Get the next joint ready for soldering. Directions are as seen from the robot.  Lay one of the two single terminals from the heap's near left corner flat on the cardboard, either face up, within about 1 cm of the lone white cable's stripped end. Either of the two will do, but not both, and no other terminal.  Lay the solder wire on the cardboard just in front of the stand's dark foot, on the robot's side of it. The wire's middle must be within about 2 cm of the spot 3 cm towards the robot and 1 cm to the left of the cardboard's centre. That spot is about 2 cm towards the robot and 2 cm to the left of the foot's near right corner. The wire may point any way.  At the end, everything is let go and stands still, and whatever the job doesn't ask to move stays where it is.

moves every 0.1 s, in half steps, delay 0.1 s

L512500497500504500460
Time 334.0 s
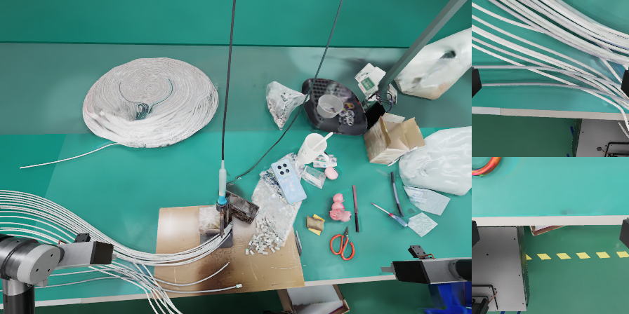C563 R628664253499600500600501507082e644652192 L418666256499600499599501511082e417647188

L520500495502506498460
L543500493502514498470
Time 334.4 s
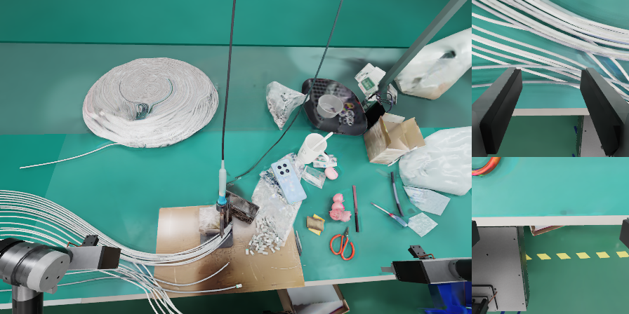C563 R628664253499600500600501507082e644652192 L426666254500600500600500500029e420648187

L599500485500534500500
L611500486500538500500
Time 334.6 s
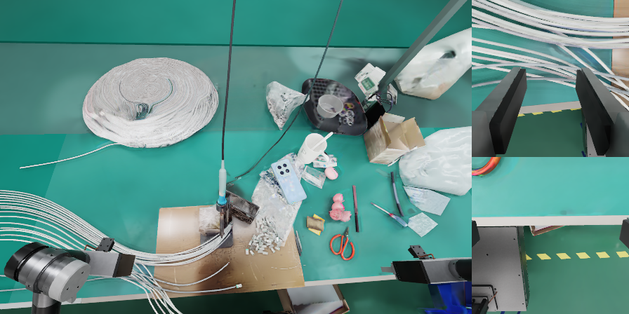C563 R628664253499600500600501507082e644652192 L437666253500600500599500487028e424649188

L619500486500542500500e556504506
L623500489500546500500e555498512
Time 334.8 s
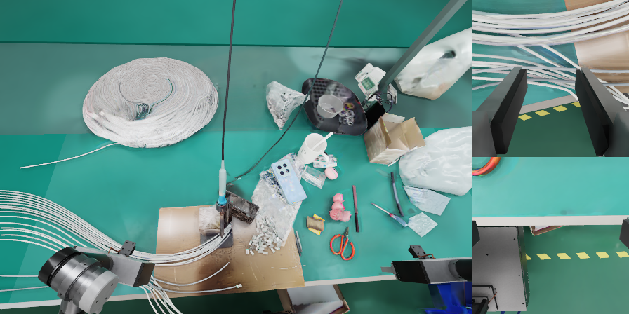C563 R628664253499600500600501507082e644652192 L446666252500600500597500475027e428649188

L627500493500548500500
L626502499500550500500
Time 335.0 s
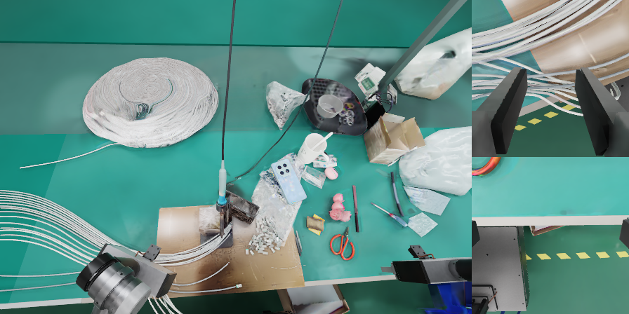C563 R628664253499600500600501507082e644652192 L463666250499600500589500454027e435648190

L624502503500550500500
L620508509500552500500
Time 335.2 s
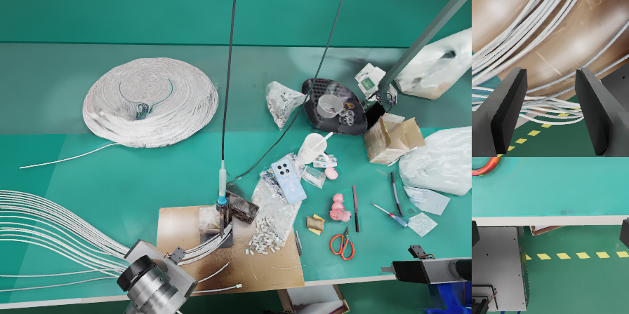C563 R628664253499600500600501507082e644652192 L477666250500600500578500437027e439647193

L615516514500552500500e517470545
L603524519500548500500e509466549
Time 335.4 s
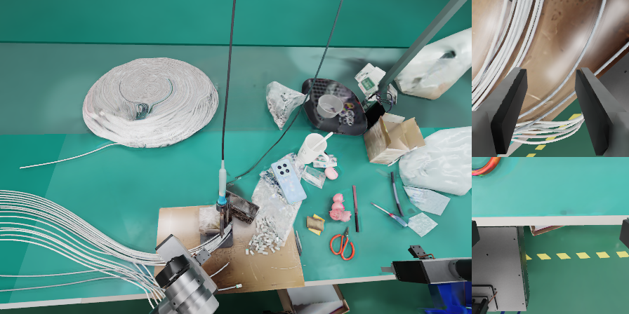C563 R628664253499600500600501507082e644652192 L491668251500600499563499423027e442644197

L592528525502548500500
L584532528502546502500
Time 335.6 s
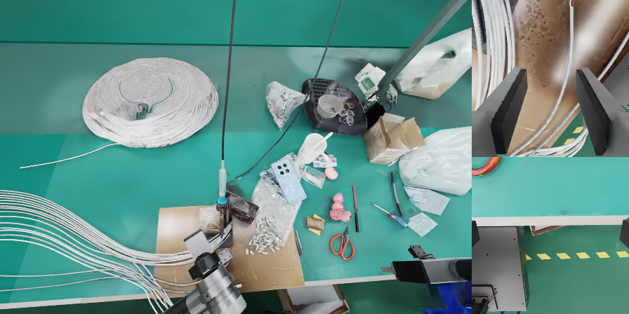C563 R628664253499600500600501507082e644652192 L501672254500600500548500412027e444640202

L578534530500544502500
L564534529500538500500
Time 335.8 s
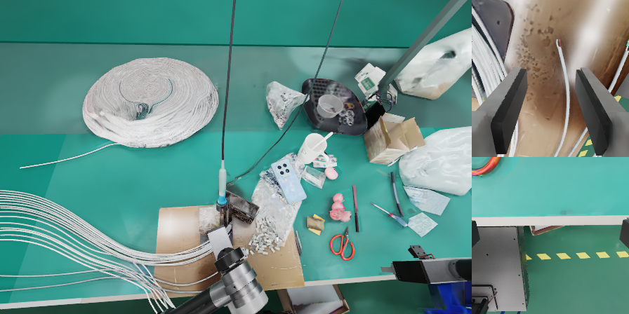C563 R628664253499600500600501507082e644652192 L509675257500600500531500405027e447637205

L556534530500534500500e520466533
L544530527500528500500e516470527
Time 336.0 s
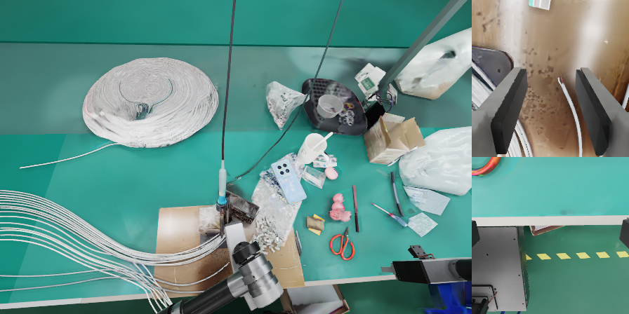C563 R628664253499600500600501507082e644652192 L516680260500600499518499402027e449633209

L534524525502522500500
L521518518500514502500
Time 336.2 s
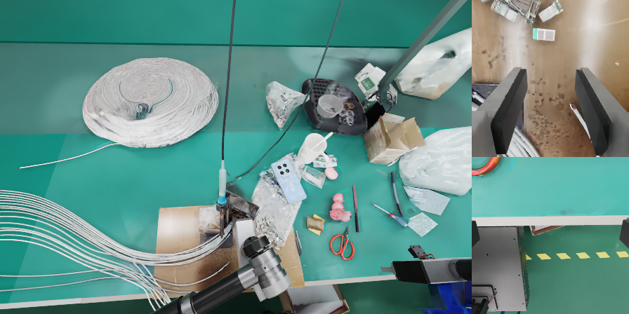C563 R628664253499600500600501507082e644652192 L520682262500600500509500400027e451631211

L513512511500508502500
L506506506
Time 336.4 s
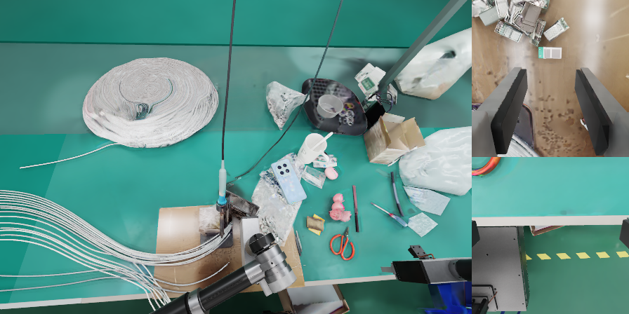C563 R628664253499600500600501507082e644652192 L521683263499600500506500400027e452630212

hold
hold
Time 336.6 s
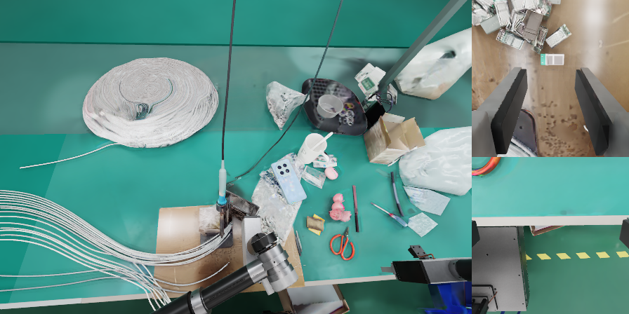C563 R628664253499600500600501507082e644652192 L522684263499600500505500400027e453629212

hold
L498504502
L498508500
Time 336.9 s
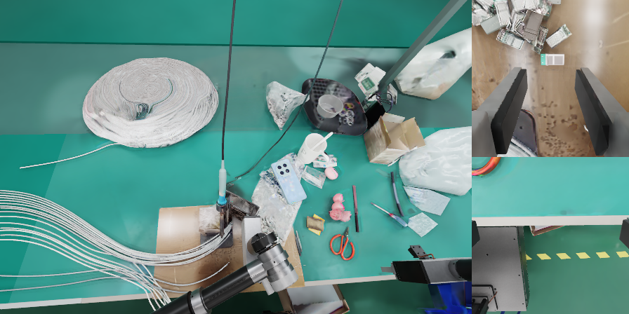C563 R628664253499600500600501507082e644652192 L522684263499600500505500400027e453629212

L498510500
L496512500
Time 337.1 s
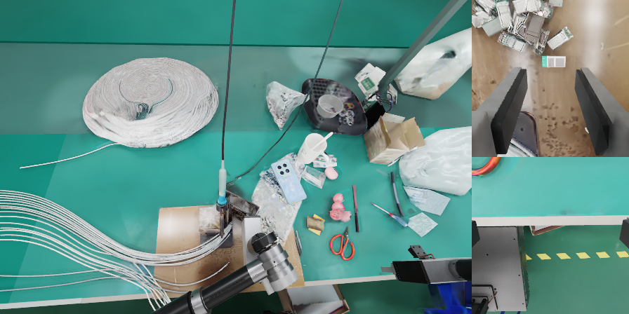C563 R628664253499600500600501507082e644652192 L522685263500600500505500400027e453629212

L498512500
L498512500
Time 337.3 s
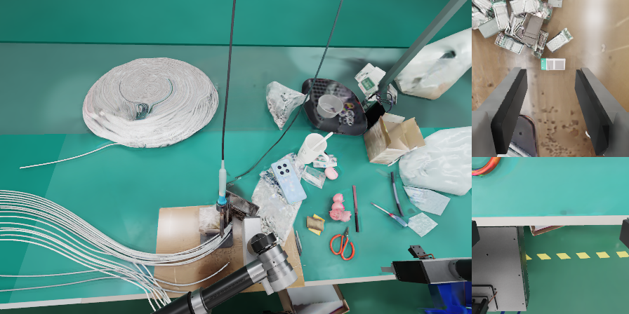C563 R628664253499600500600501507082e644652192 L522686263500600500505500400027e453630212

L498508500
L498506500
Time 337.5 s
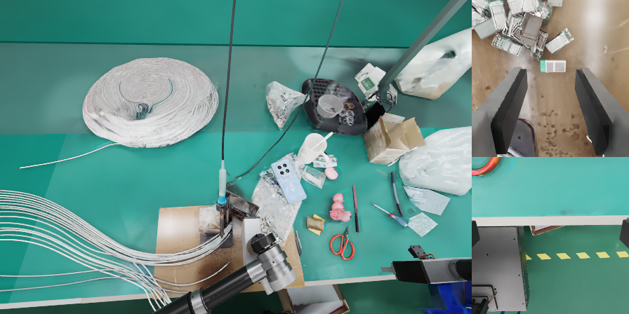C563 R628664253499600500600501507082e644652192 L522686263500600500505500400027e453630211

hold
hold
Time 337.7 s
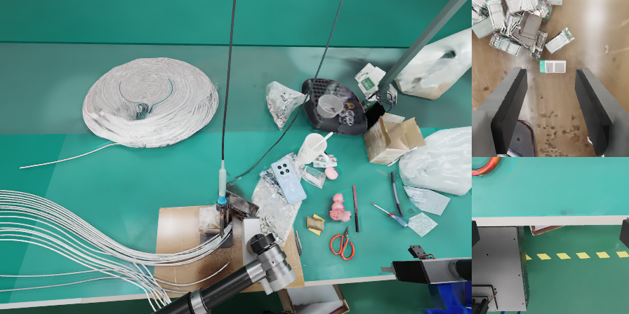C563 R628664253499600500600501507082e644652192 L522687263500600500505500400027e453630211

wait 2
L500504500
L500508500
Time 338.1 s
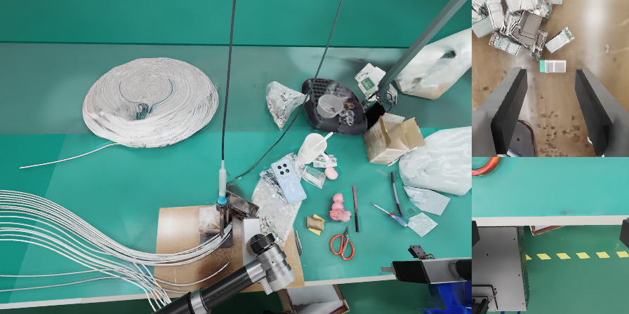C563 R628664253499600500600501507082e644652192 L522687263500600500505500400027e453630211

L498512498
L496512498
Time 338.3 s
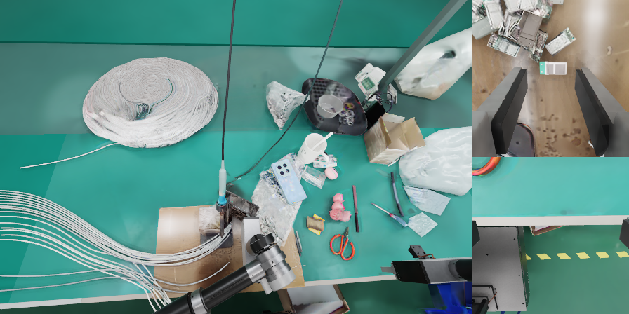C563 R628664253499600500600501507082e644652192 L522688263500600500505500400027e452631211

L496512500
L498510500
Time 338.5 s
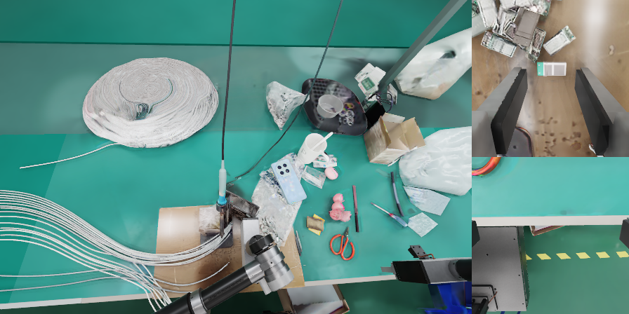C563 R628664253499600500600501507082e644652192 L522690263500600500505500400027e452631210

L500508500e507508490
L500504500e507508488
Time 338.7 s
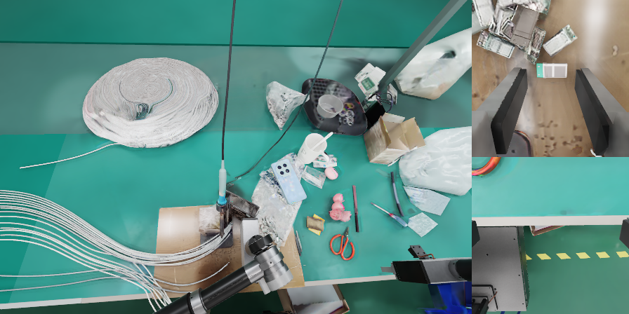C563 R628664253499600500600501507082e644652192 L522690263499600500504500400027e452632210

L502504498500498498495
L500502500500498498495
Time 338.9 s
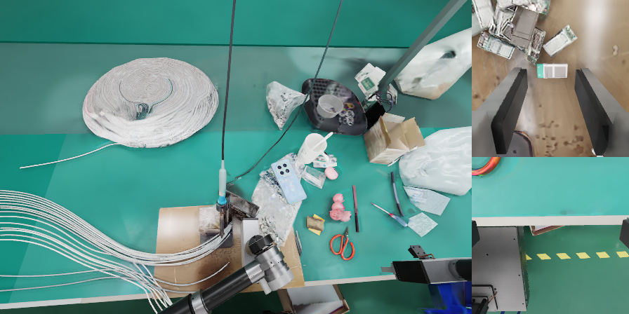C563 R628664253499600500600501507082e644652192 L522690263500600500504500400025e453632209

L498504498498498500495
L498500498500498500495
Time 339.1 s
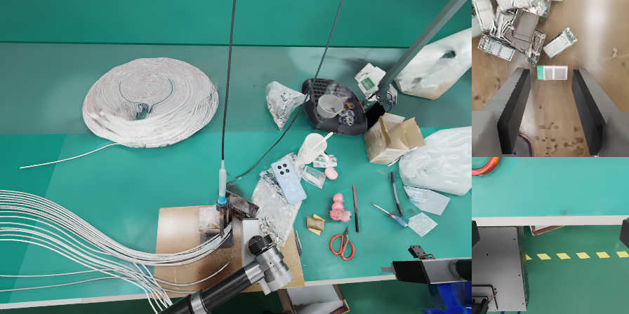C563 R628664253499600500600501507082e644652192 L522690263500600500505500400023e453632209

L498502500500498500495
L498502500500500500495
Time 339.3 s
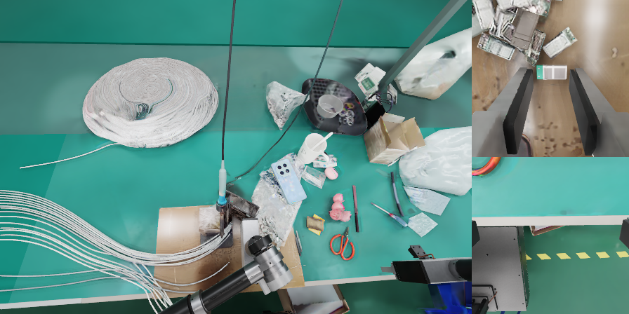C563 R628664253499600500600501507082e644652192 L522690263501600500505500400020e453632209

L500500500500500500495
L500502500500500500495
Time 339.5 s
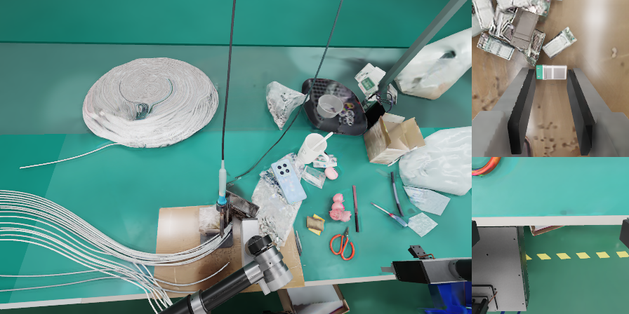C563 R628664253499600500600501507082e644652192 L522690263501600500505500400017e453632209

L500500500500500500495
L500500500500500500495
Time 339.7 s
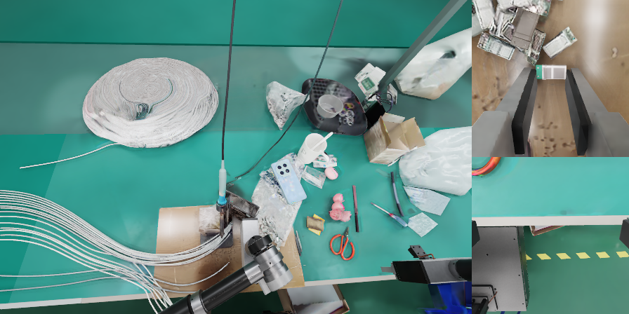C563 R628664253499600500600501507082e644652192 L522690263501600501505500400015e453632209

L500502500500500500495
L500500500500500500508
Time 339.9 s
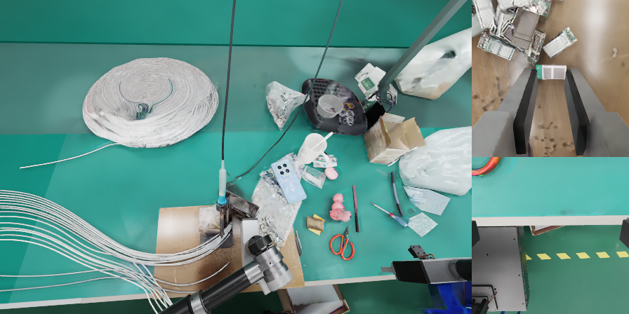C563 R628664253499600500600501507082e644652192 L522690263501600501505500400015e453632209

L498494500
L498490500
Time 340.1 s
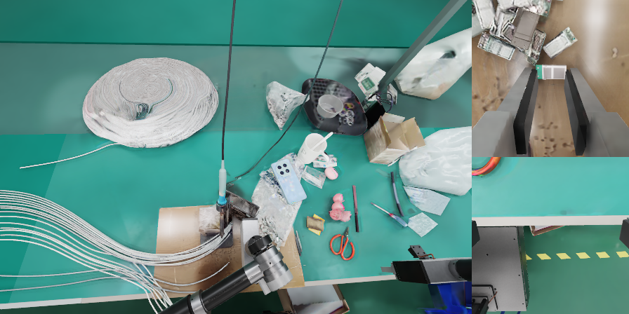C563 R628664253499600500600501507082e644652192 L522690263500600500505500400015e453632209

L498482500500502500500
L498474500500506500500
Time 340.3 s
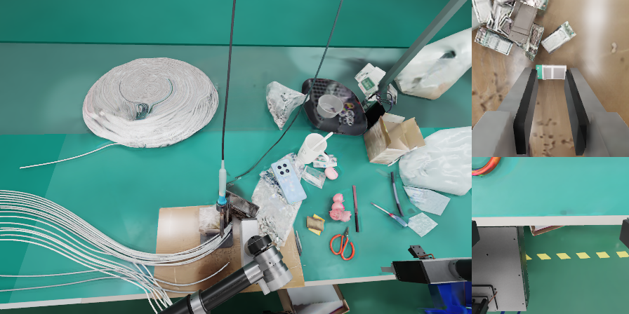C563 R628664253499600500600501507082e644652192 L521689262500600500505500400015e453632209

L490478497500528500500
L482484493500546500500
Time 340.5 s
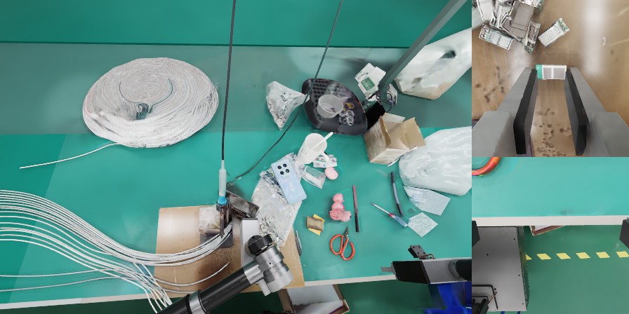C563 R628664253499600500600501507082e644652192 L520687262500600499495499400015e451632210

L473492492502562500500
L467496490502578500500
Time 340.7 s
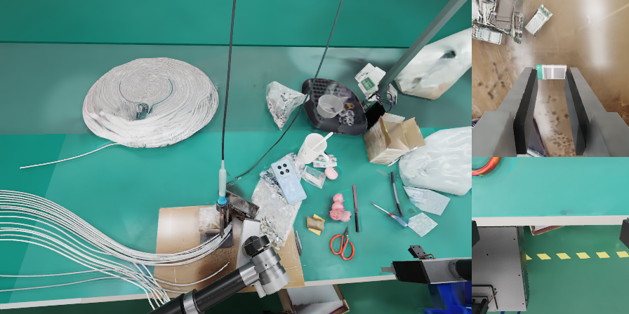C563 R628664253499600500600501507082e644652192 L518686261500600500472500404015e446631212

L461502489500582500500e458508499
L463504491500582500500e467512490
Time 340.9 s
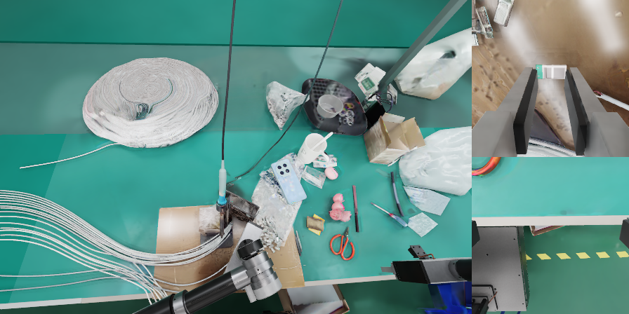C563 R628664253499600500600501507082e644652192 L513685260500600500442500418015e442631212

L469508488500576500500
L469508492502570500500
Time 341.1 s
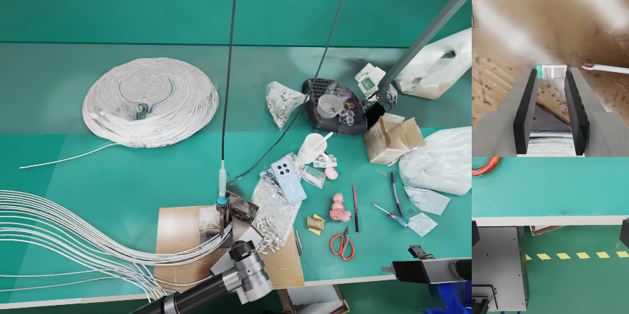C563 R628664253499600500600501507082e644652192 L510687258500600499421500439015e437631212

L476506496502550500500e485514487
L482504499500530502500e508526474
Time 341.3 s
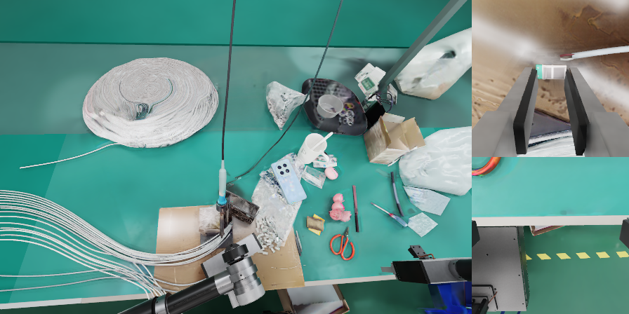C563 R628664253499600500600501507082e644652192 L507687259500600500412500453015e435632212

L496506496498514500500
L500508498
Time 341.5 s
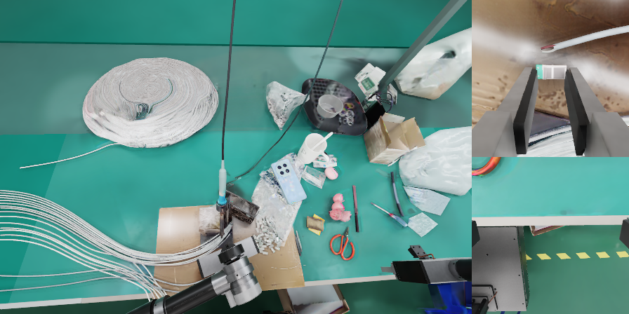C563 R628664253499600500600501507082e644652192 L506688258499600499407499463015e435634210

L500508500e516520479
L500506500e522522475
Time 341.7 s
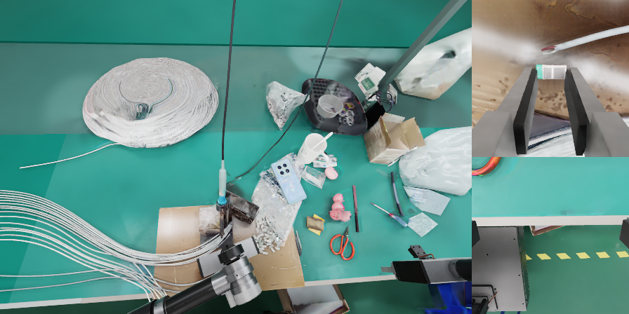C563 R628664253499600500600501507082e644652192 L506688258499600500407499463015e436635209

L504502496
hold
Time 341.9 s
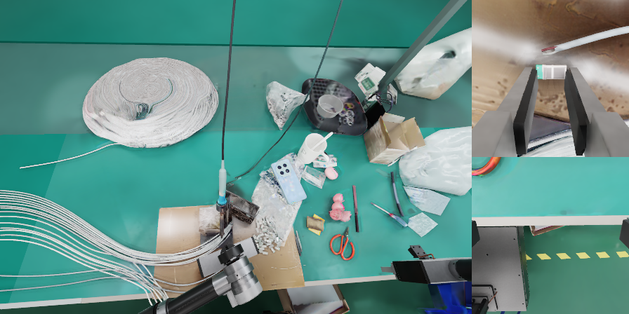C563 R628664253499600500600501507082e644652192 L506689258500600500407500463015e438637207

hold
hold
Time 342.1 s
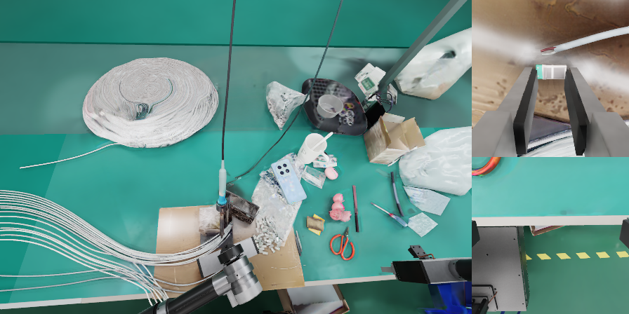C563 R628664253499600500600501507082e644652192 L506689258500600500407500463015e438637207

L504502500
L506506500
L504508500
L504506500e515512485
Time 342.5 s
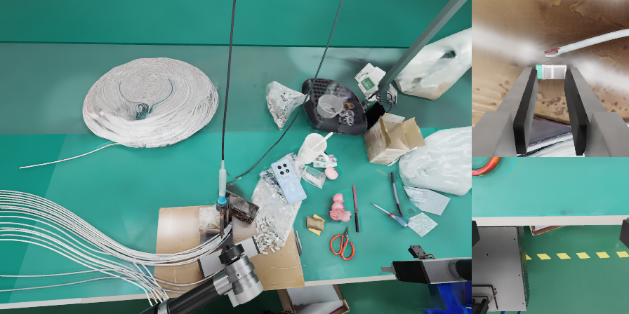C563 R628664253499600500600501507082e644652192 L507690258500600500407500463015e439637206

L502504500e517514483
L504504496
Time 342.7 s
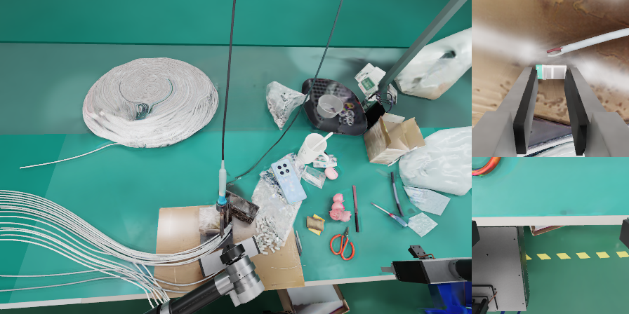C563 R628664253499600500600501507082e644652192 L508690258500600500407500463015e440638205

L500502500500500500514
L500502500500500500509
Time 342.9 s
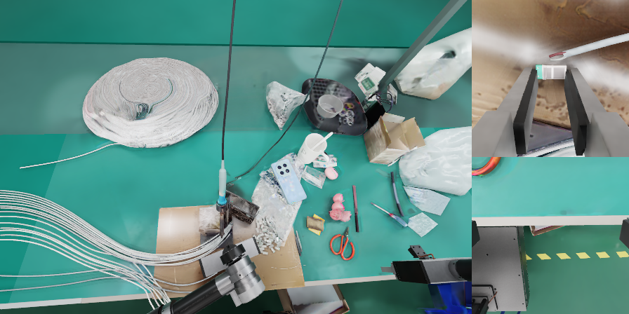C563 R628664253499600500600501507082e644652192 L507690258499600500407499464024e441638204

hold
hold
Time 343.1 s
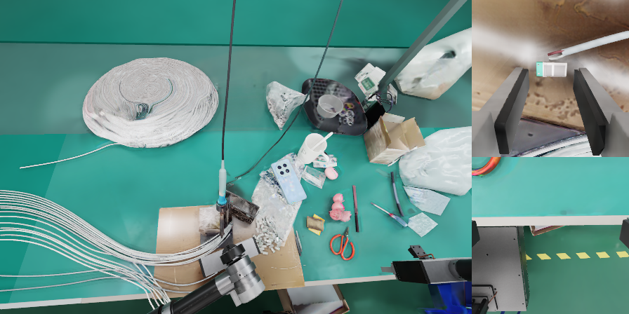C563 R628664253499600500600501507082e644652192 L507690258500600500407500463025e441638204

hold
hold
R486504501500508498460 L500496500
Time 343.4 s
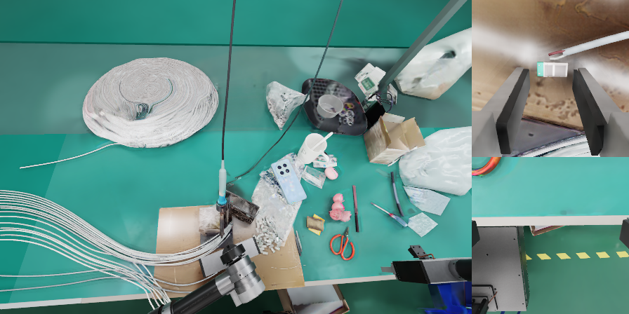C563 R628664253499600500600501507082e644652192 L507690258500600500407500463024e441638204

R472508500500518498460 L500490500
R444516498500534500460 L500482498
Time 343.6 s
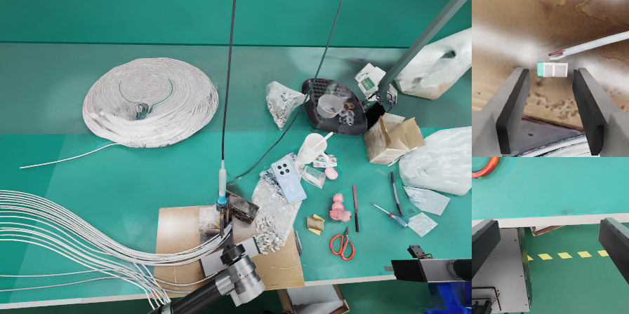C563 R627664253500600500600500501051e642652192 L507690258499600500407499463024e441638204

R420522500500546500470 L498476496
R394528498500558502489 L491468479500500500540
